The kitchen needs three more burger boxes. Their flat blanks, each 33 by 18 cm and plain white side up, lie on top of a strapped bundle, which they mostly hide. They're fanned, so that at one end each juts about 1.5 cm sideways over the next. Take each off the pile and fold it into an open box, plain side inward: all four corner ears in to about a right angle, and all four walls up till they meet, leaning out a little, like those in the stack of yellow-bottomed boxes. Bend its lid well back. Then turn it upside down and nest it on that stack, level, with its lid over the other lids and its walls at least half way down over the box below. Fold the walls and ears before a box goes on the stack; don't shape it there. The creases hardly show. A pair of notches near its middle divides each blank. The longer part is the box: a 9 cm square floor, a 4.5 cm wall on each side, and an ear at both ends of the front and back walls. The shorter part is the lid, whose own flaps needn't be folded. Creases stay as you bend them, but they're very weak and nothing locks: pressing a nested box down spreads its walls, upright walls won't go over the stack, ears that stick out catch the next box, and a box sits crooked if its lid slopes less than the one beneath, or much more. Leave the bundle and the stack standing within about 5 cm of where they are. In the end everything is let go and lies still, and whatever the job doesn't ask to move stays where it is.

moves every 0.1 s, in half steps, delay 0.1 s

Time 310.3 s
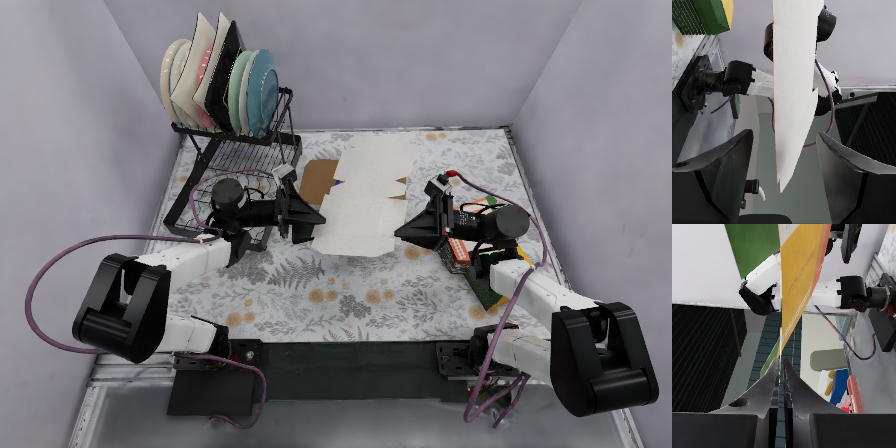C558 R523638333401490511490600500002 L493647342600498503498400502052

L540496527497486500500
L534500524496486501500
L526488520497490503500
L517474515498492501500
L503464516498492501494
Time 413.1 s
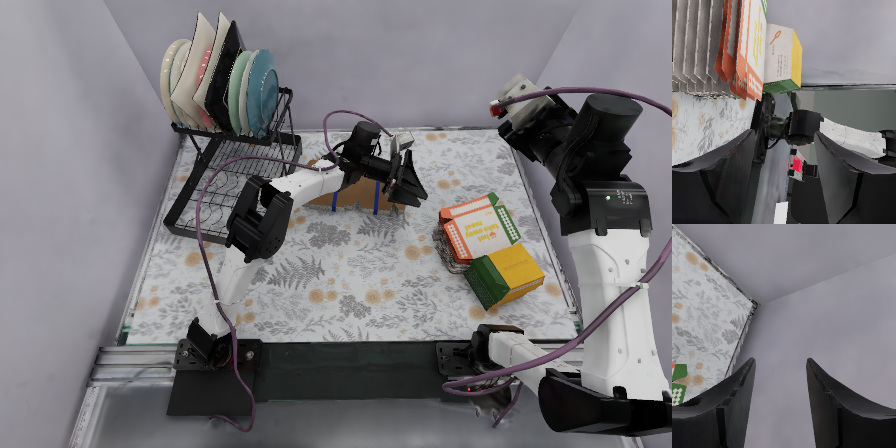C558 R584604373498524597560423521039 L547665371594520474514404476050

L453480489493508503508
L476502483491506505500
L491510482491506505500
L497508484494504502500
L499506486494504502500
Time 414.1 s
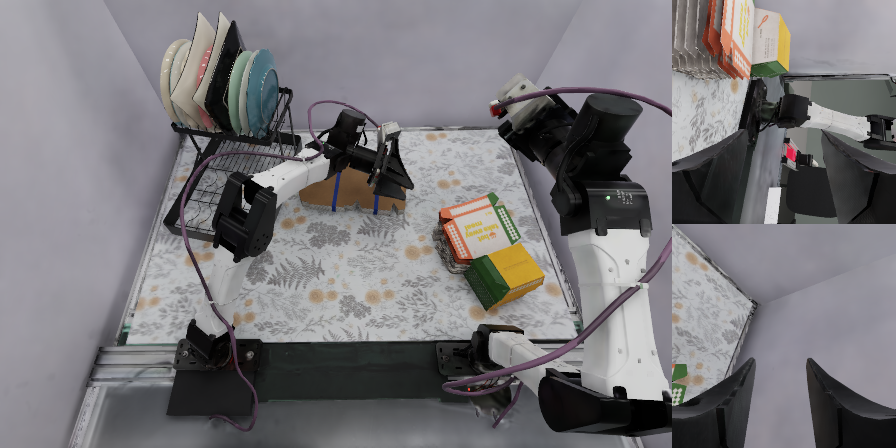C558 R584604373498524597560423521039 L539660371594520471514403479060

hold
hold
L500494500
L500494500
L500496500
hold
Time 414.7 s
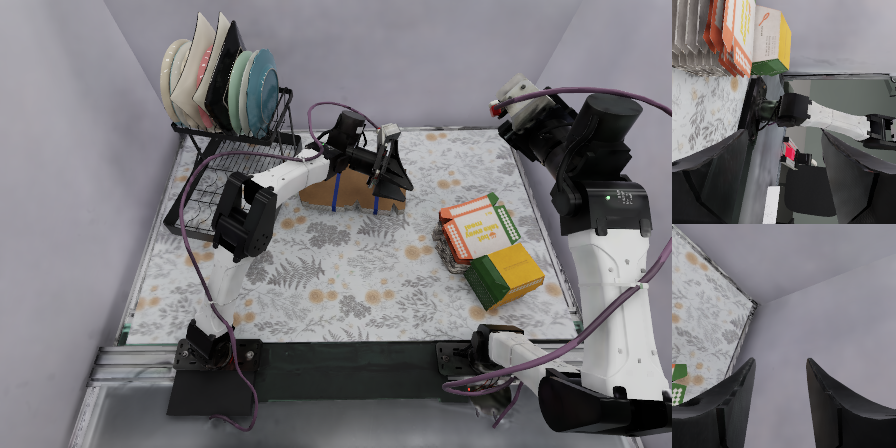C558 R584604373498524597560423521039 L539660371594520471514403479060

hold
hold
hold
hold
hold
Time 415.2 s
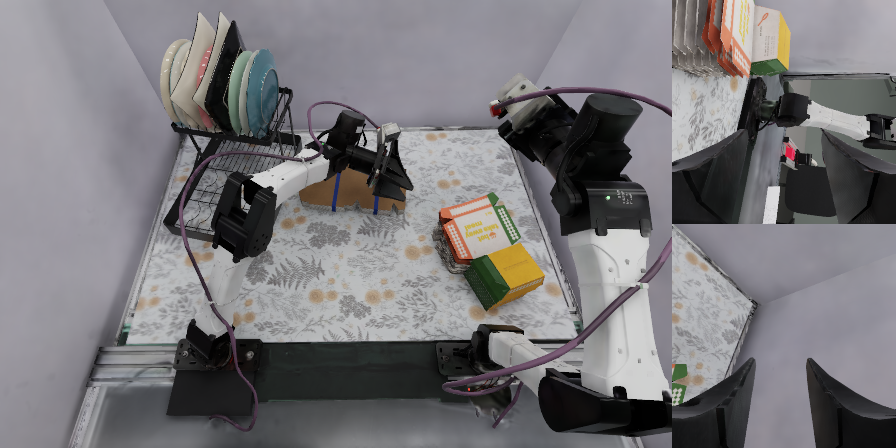C558 R584604373498524597560423521039 L539660371594520471514403479060

hold
hold
hold
hold
hold
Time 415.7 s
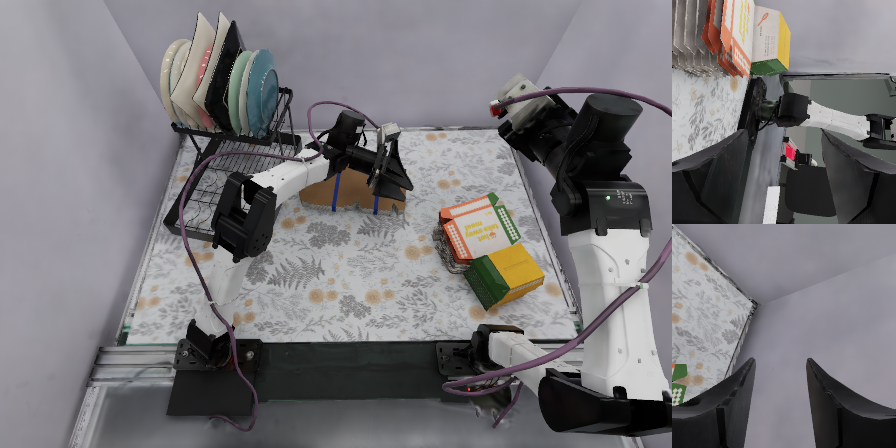C558 R584604373498524597560423521039 L539660371594520471514403479060

hold
hold
hold
hold
hold
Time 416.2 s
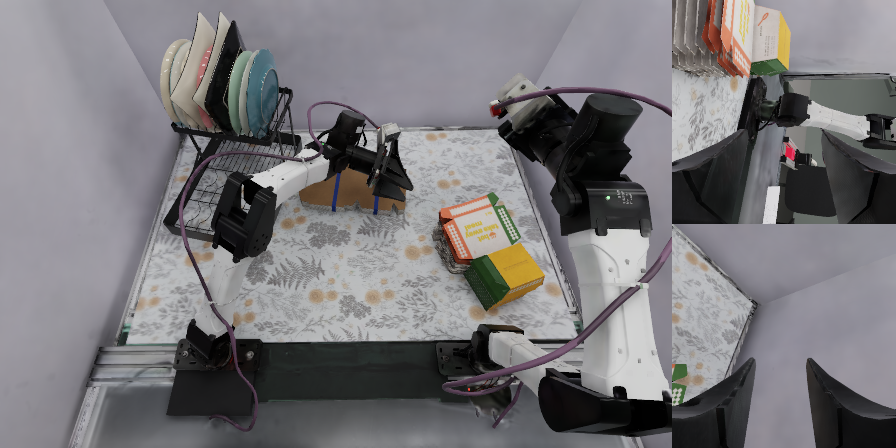C558 R584604373498524597560423521039 L539660371594520471514403479060

done
